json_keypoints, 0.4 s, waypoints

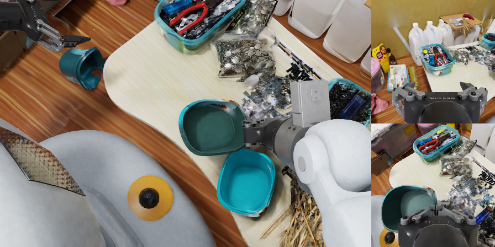R 399 -45 150, 10 53 -84, 84 -50 -21, 3. L 307 321 167, 78 -23 -58, -28 -96 0, 102. Camera 126 -188 930, 23 26 -94, 75 -67 0
{"right": {"points": [386.2, -108.2, 251.0, 388.7, -39.4, 152.0, 408.3, -51.0, 147.2]}, "left": {"points": [213.3, 348.3, 236.8, 290.3, 262.6, 167.2, 324.5, 379.5, 167.6]}}

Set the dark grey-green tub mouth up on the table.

{"right": {"points": [350.8, -64.6, 232.4, 377.8, -7.9, 129.7, 388.8, -24.1, 125.6]}}
